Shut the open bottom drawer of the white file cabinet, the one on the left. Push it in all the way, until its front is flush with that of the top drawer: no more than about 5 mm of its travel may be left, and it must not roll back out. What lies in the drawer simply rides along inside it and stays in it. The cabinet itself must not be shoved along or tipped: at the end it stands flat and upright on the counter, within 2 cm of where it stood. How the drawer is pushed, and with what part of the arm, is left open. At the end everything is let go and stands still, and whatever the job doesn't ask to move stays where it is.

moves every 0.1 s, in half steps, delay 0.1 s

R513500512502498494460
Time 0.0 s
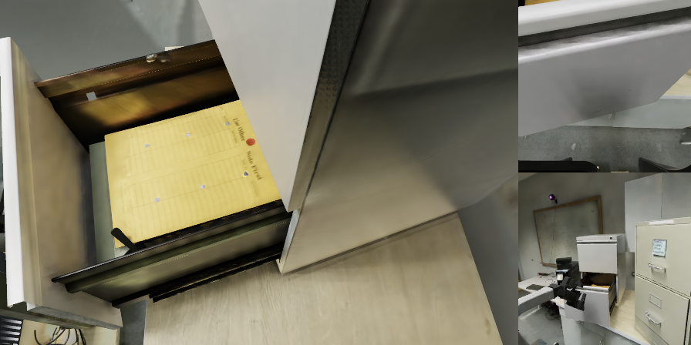C563 R404620294573568505507500400074

R526500522502496487460
R543502535505492474460
R553510545508488466462
R559514547510486460483
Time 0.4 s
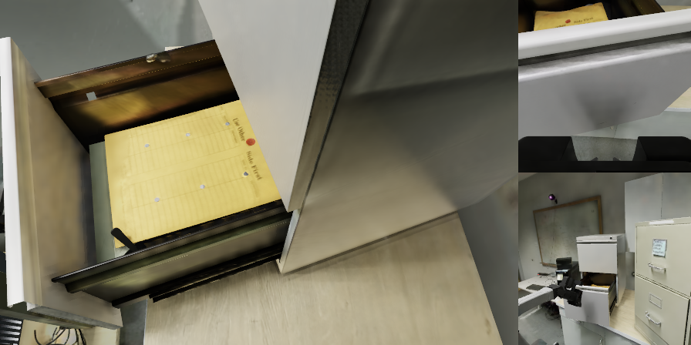C563 R408619297579561508510500401010

R568506546512484454500
R576492545514482448500
R580484543514480445500
R571482539512478444500
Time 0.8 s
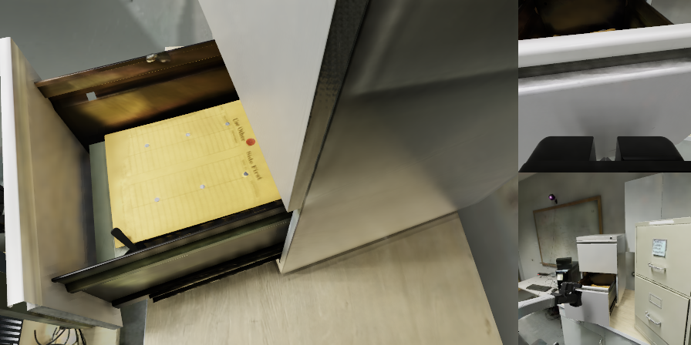C563 R417622302588544516517502401000

R563488533511478446500
R549496527510478447500
R544494521510480447500
R547492521507484458500
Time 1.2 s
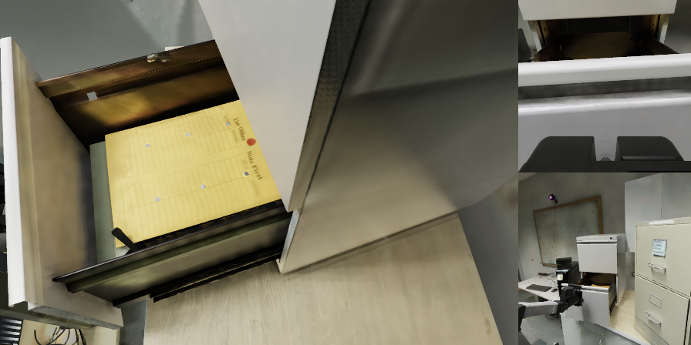C563 R425621307594519527527503404000

R553490523505488466500
R567492528501492478500
R579492532501494486500
R571494526502498491500
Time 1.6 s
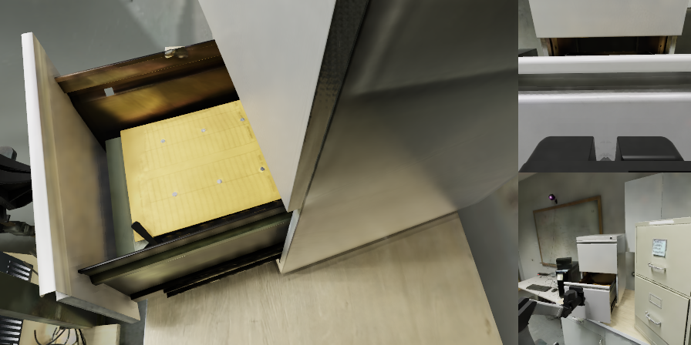C563 R434621310594505533533501406000

R578494529500500493500
R580496530
R587496534
R568496526
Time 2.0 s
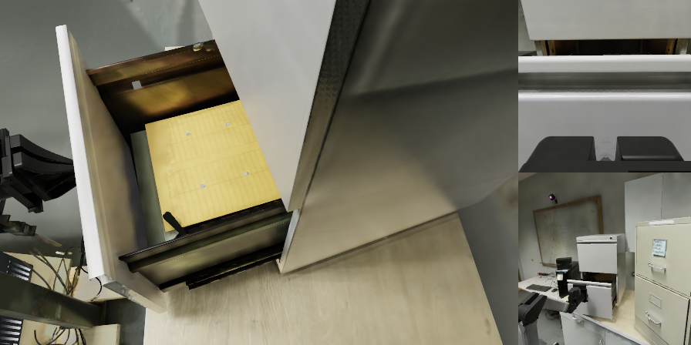C563 R444621313594504534534501406000

R568496526
R569498527
R584506531
R569506525
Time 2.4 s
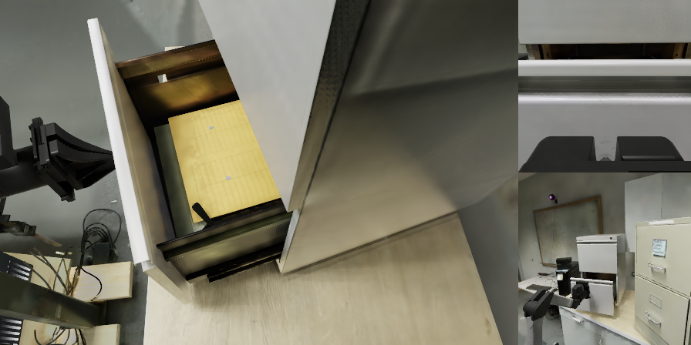C563 R457620318594503534534501406000

R569506525
R569508525
R583516530
R568516523
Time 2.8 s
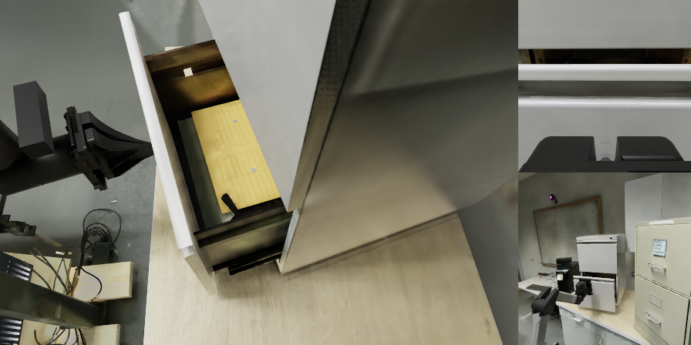C563 R468619322594502535535500406000

R568518523
R569520525
R581528529498502506500
R563528523
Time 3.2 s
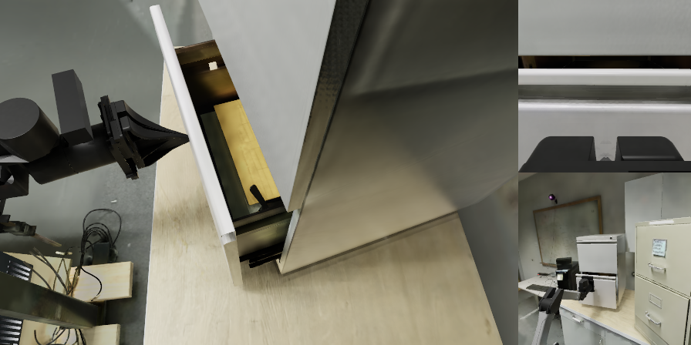C563 R477618325594500534534500406000

R557530521
R547532518500502507500
R551536519498502509500
R500500500500500500500
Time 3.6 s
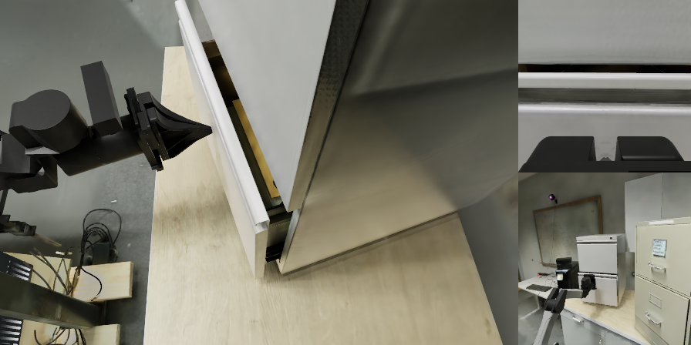C563 R484618327594499534534500406000

R500500500
R478506493
R484504495
R485500496
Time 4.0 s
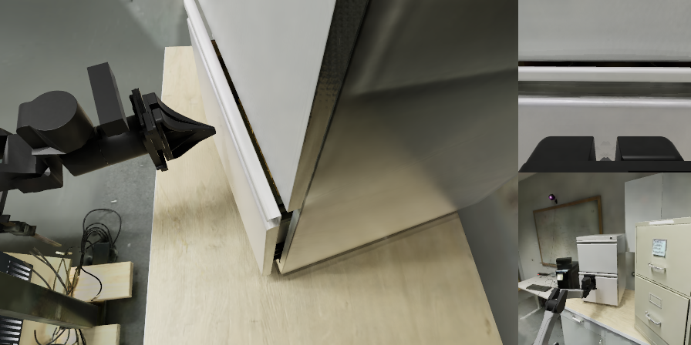C563 R485619328594499535535500406000

R488494499
R491494498
R490496497
R490500497
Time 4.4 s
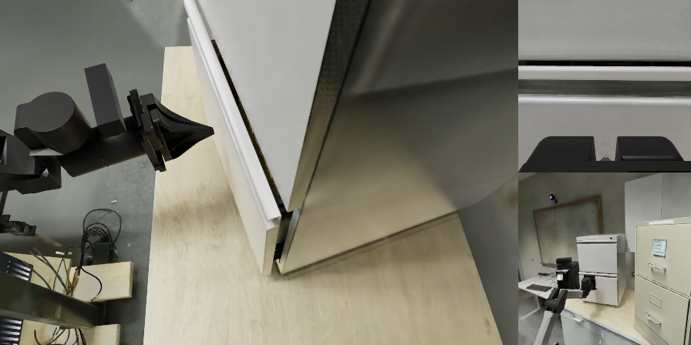C563 R484618328594498535535500406000

R493500500
hold
hold
hold
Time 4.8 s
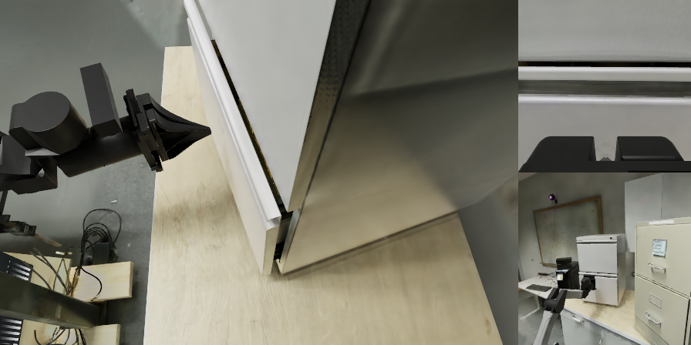C563 R483618327594498535535500406000

hold
R510502503499502504500
R521502506500502507500
R530502507498502509500
R536508512497502510500
R538536513498502513500
R538570516496502519500
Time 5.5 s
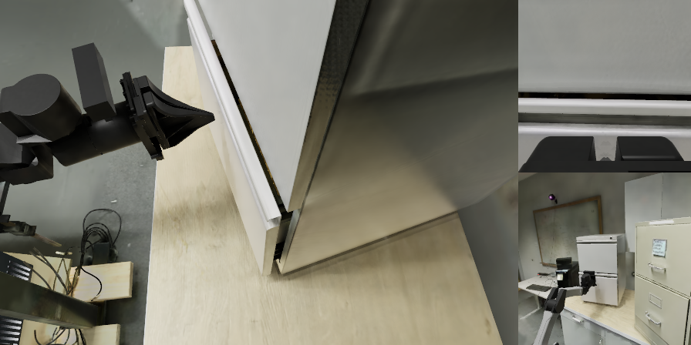C563 R486608327594494534534499406000

R537588518496502522500
R535586517496500522500
R534586518496500519500
R532586517496500519500
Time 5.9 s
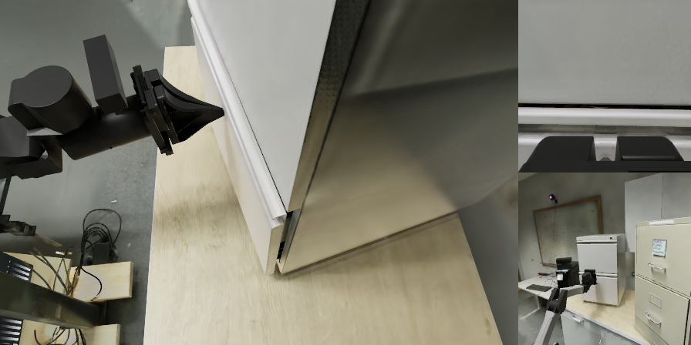C563 R490607329594495533533499406000

R532586517497500518500
R532586517496500519500
R528586516497500518500
R522586514497500518500
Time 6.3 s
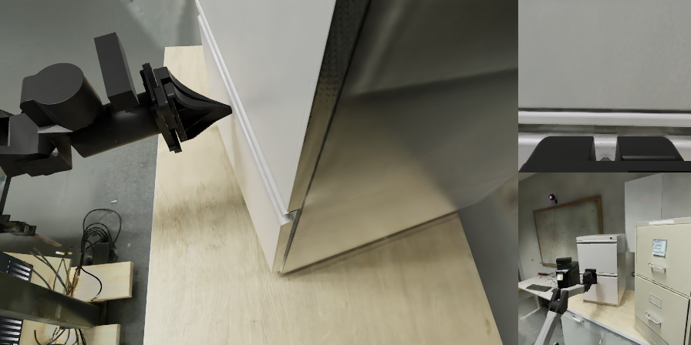C563 R492607329594495533533499406000

R517586510497500518500
R516586512497500518500
R516586512496500519500
R514586511497500518500
